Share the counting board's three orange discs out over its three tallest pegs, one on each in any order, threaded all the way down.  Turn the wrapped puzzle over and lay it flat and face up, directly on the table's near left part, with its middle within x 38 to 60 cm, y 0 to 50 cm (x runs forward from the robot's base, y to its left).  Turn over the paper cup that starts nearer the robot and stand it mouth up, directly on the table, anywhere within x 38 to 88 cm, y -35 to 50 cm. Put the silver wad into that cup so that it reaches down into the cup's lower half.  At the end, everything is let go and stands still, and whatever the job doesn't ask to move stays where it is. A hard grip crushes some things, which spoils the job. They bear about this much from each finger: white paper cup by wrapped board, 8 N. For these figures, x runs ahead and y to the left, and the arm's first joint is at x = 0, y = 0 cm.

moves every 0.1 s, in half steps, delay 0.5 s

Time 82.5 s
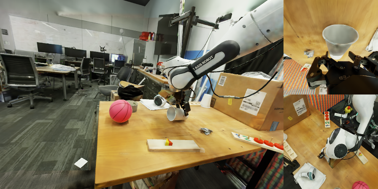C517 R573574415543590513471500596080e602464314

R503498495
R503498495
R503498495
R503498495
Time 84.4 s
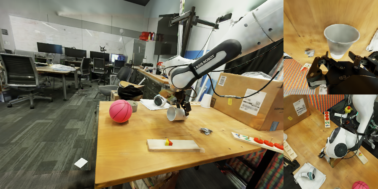C517 R574574414542590513470500596080e603463313

R497500505
R498502507
R498502507
R499502504
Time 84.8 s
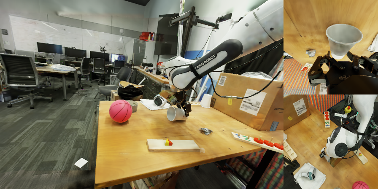C517 R574574413543590512470501596068e603463313

hold
R501506502
R498510501
R498512501
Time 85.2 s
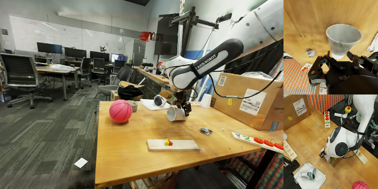C517 R574574413542590513470500595068e603463312

R496516501
R494516502
R494518502
R492520503
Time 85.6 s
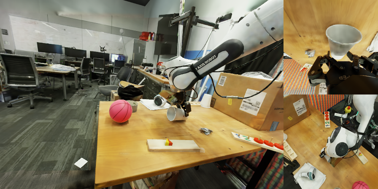C517 R573575413542590514469500595068e603463312

R491522503
R491520503
R491518505
R491514505
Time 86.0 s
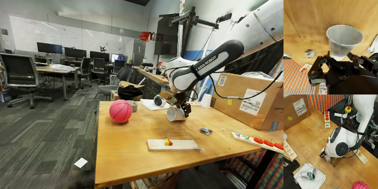C517 R573576413541590514469500595068e603463313

R491512505
R491512505
R491512505
R491510505
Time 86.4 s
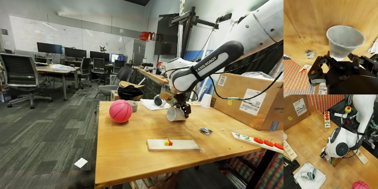C517 R573577413541590514468500595068e603463313

R492508507
R494504506
R494502506
R497502503
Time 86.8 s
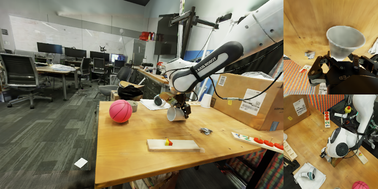C517 R573577413541590514469500595068e603463313

hold
hold
hold
hold
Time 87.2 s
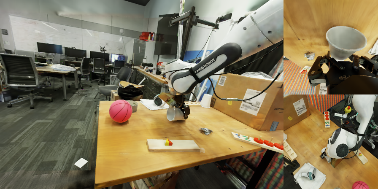C517 R572578413542590514469499595069e602464313

hold
R501502497
R501504497
R501504497
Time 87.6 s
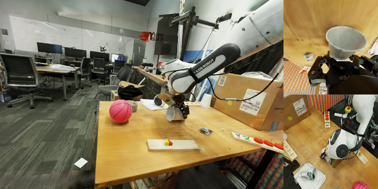C517 R572579413542590514469499595069e602464314

R501506497
R501506497
R501504497
R501504497
R501504497
R501504497
R501504497
R499504498
hold
R497490499494500515500
R495474497491500530500
R493472498488500544500
R494468500484498554500
R497464497486496558500
R497462492486494558500
R498462488488494559500
R495462485490494558500
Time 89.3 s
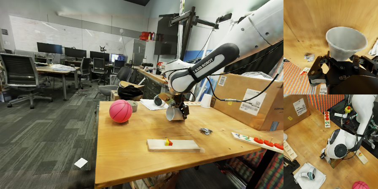C517 R571579413535593510472500596069e604464315

R495464485489494556500
R496464487491496556500
R496466489491496556500
R497468491493498555500
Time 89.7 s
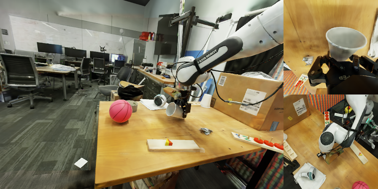C517 R570578415509600500473502596069e611462316

R499470492493498555500
R499472492493498553500
R499478490491496554500
R497482492489496554500
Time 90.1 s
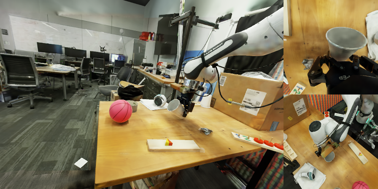C517 R568576414481598491472503596069e618461318

R496486495489498554500
R496486501489498554500
R496484506491498554500
R495484510491498554500
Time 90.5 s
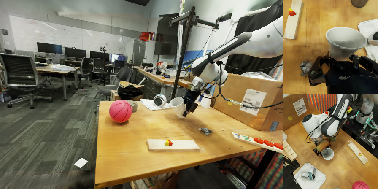C517 R567575413456589486472502596069e624462320

R496484512493500549500
R496486514494500544500
R496490514498500530500
R498492513501500521500
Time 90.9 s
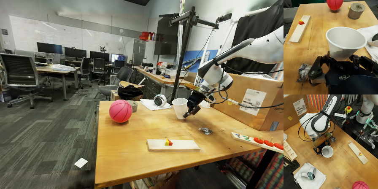C517 R567576411435573479472503596069e631466325

R498494513504500511500
R499492511505500509500
R501490510504500507500
R503488508504500505500
